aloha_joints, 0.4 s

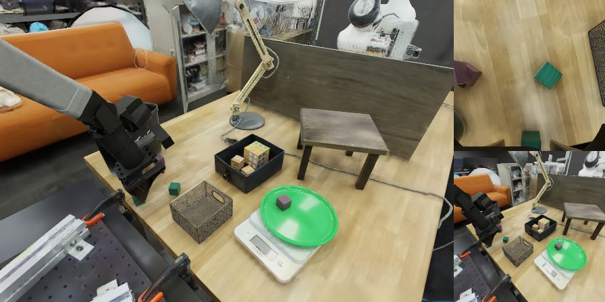R joints 9 115 66 -24 8 24, 365 53 33, 31 -9 -95, -27 -96 0, 58. Camera 188 -396 473, 62 52 -59, 64 -77 0
[0.159, 2.003, 1.144, -0.417, 0.135, 0.416, 0.78]

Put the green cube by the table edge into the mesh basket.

[0.155, 2.022, 1.114, -0.390, 0.135, 0.391, 0.77]
